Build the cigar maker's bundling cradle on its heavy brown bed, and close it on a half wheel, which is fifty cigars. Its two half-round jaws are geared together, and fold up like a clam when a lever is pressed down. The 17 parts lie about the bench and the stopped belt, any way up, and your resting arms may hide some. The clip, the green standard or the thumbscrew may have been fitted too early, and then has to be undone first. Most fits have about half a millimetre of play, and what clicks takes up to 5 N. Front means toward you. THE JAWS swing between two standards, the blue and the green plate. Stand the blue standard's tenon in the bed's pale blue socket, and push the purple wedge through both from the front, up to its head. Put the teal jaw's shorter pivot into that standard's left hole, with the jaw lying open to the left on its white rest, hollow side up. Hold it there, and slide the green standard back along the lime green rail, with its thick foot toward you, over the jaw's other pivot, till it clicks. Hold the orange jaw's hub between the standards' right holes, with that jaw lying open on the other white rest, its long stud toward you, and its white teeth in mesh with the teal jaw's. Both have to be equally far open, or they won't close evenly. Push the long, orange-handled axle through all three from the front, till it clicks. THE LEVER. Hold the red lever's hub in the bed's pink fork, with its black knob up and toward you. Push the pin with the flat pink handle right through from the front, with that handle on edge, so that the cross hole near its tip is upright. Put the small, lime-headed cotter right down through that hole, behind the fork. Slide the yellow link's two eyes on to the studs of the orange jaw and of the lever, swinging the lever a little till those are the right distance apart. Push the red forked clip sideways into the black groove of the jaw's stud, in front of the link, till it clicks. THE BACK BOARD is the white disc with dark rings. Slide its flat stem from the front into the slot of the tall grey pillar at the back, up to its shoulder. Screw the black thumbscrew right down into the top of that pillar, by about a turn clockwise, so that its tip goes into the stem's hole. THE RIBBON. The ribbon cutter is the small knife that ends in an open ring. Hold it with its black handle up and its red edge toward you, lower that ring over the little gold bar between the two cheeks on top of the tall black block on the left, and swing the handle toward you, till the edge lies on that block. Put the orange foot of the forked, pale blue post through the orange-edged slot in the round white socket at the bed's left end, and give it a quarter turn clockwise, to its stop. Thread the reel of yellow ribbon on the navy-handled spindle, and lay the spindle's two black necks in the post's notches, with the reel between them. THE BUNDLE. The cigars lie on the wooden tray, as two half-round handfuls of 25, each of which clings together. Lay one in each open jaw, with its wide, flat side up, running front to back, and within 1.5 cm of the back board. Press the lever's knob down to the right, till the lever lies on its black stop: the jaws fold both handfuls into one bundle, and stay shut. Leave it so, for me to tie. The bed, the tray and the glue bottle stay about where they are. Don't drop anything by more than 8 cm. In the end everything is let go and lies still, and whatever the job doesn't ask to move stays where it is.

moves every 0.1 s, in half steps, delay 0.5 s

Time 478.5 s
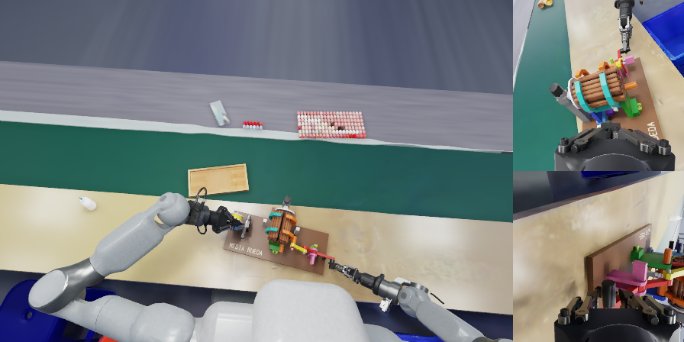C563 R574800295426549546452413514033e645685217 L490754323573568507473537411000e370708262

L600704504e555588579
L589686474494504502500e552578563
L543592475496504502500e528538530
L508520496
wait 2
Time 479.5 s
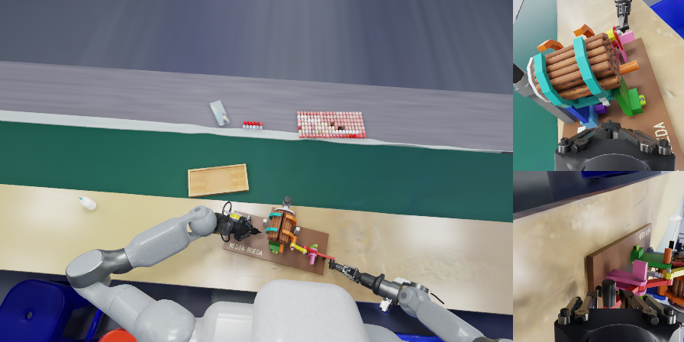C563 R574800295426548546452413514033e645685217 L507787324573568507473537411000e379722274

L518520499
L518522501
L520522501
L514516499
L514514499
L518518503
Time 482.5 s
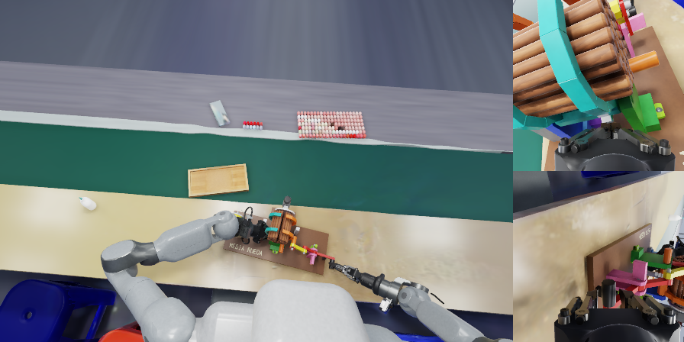C563 R574800295426548546452413514033e645685217 L525804326573568507474538411000e393735284

L502498504
hold
L500498498
L500498492
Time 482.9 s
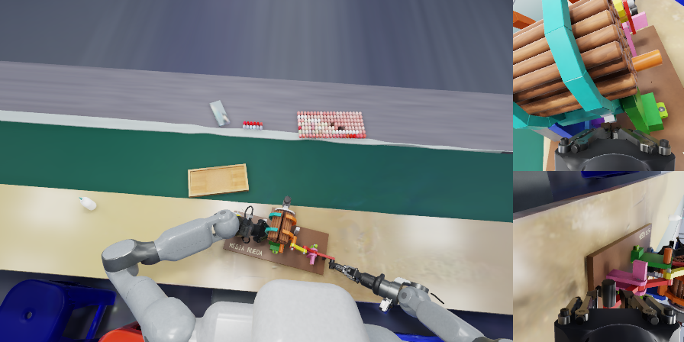C563 R574800295426548546452413514033e645685217 L525804327573568507473538411000e393736285

L497498488
L497500488
L490492493
L484484495
L478480497
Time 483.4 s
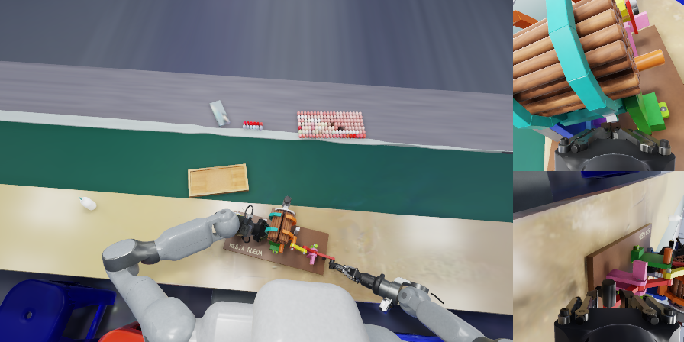C563 R574800295426548546452413514033e645685217 L525804327573568507473538411000e393736285

L480476497
L480476497
L482476497
L488486499
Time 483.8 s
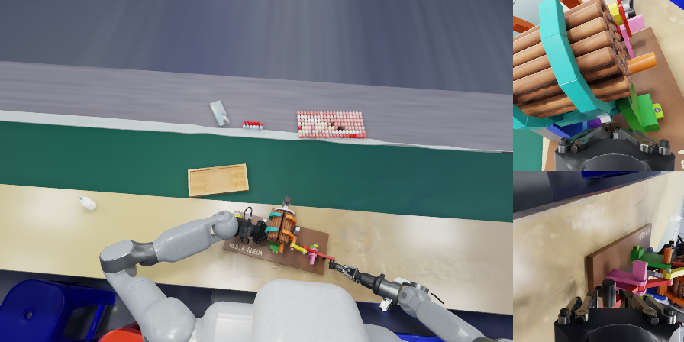C563 R574800295426548546452413514033e645685217 L524803326573568507473538411000e392735284

L488486499
L484482497
L480476499
L480476497
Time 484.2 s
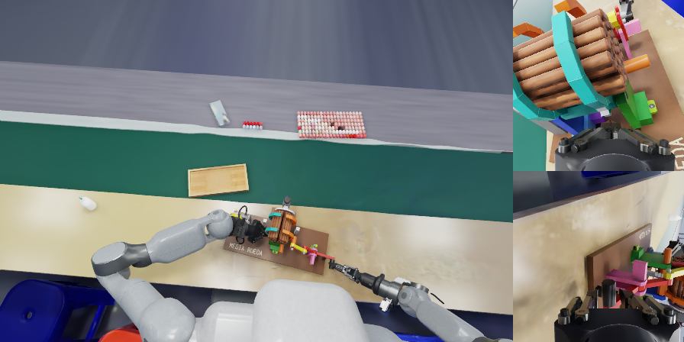C563 R574800295426548546452413514033e645685217 L519799325573568507473537411000e388731282

L480476497
L480478499
L480478499
L480478497
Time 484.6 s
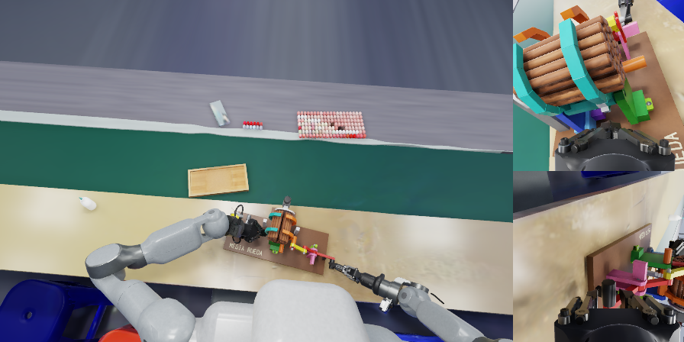C563 R574800295426548546452413514033e645685217 L516796325573568507474537411000e386729280

L480476497
L490484499
L498494500
hold
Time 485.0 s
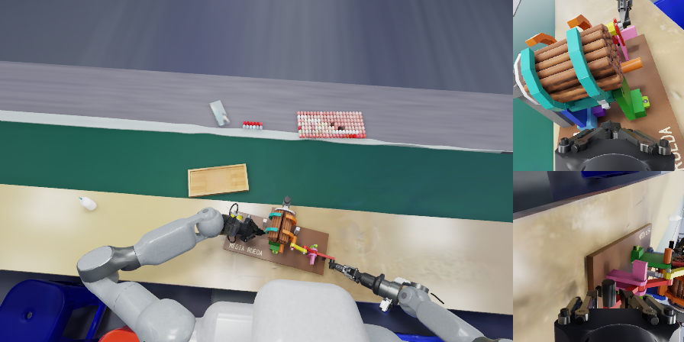C563 R574800295426548546452413514033e645685217 L511792325573568507473537411000e382726277

hold
hold
R506496496 L498488498498500500530
R513492491 L492476498498500500530
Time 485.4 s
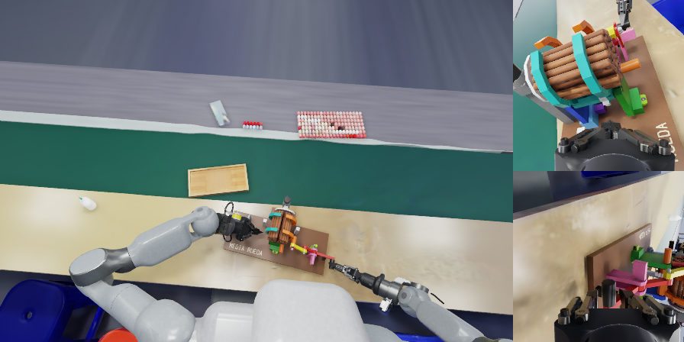C563 R574800295426548546452413514033e645685217 L508789325573568507474538411000e380723275

R513494491 L492478502502500500524
R515494491 L492480502502500500507
R513492491 L492478500
R515492491 L490474503
R513492491 L492478502
R514492493 L494480500
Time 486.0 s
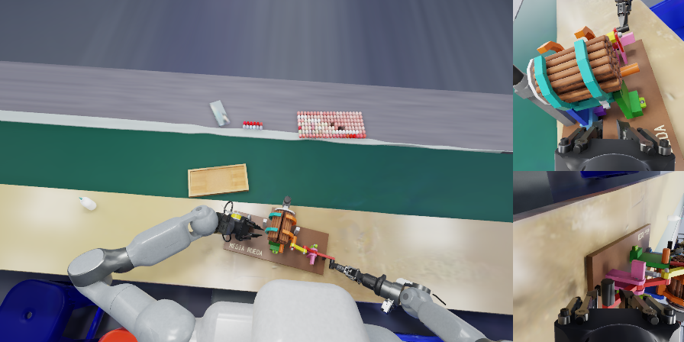C563 R575799294426548546452413514033e645684216 L508786324573568506473537411025e379722275

R512494493 L494482500
R510496495 L494486502
R508496496 L494488502
R508496496 L494488502
